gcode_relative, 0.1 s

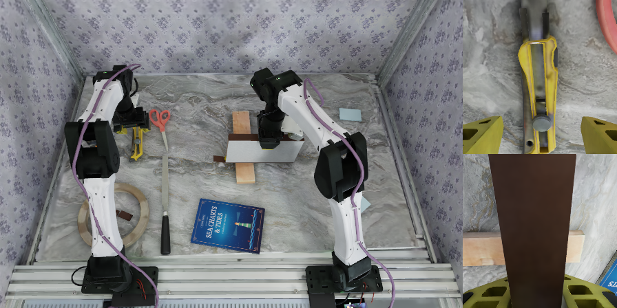R 375 -101 132, -4 9 -100, -100 -5 3, 22. L 470 324 51, 1 0 -100, 12 -99 0, 55. Camera -144 3 971, 49 0 -87, 0 -100 0

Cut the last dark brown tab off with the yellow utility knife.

T1 G91 G1 X-0.5 Y-0.4 Z-1.6 A-0.2 B0.1 C0.1 S0.0
T2 G91 G1 X-0.1 Y0.1 Z-4.4 A0.0 B0.0 C0.0 S56.1
